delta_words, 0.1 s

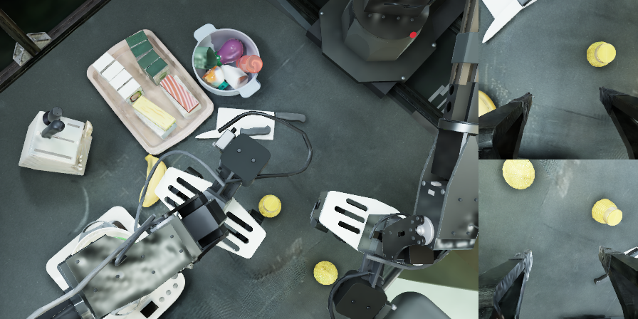R 149 603 43, -23 97 8, -89 -24 38, 67. L -17 612 76, 22 92 32, 82 0 -57, 67. Camera 706, 1 97 23, 100 -1 0

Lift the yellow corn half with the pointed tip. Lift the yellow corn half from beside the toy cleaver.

R right 9 up 3 near 29 tipaway 3 ccw 9 tipright 4 L right 22 up 3 away 4 tipnear 3 cw 1 tipleft 3
